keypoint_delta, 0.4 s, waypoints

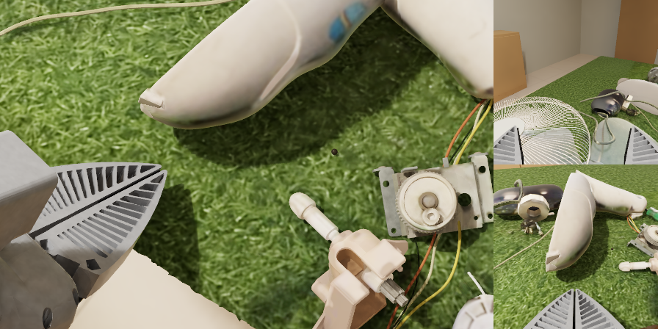R -69 772 275, 53 64 56, 72 0 -69, 0. L -323 602 643, 94 34 1, 1 -1 -100, 119. Camera 796, -1 94 35, 100 1 0

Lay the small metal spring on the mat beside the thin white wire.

R499505501499502499499501499
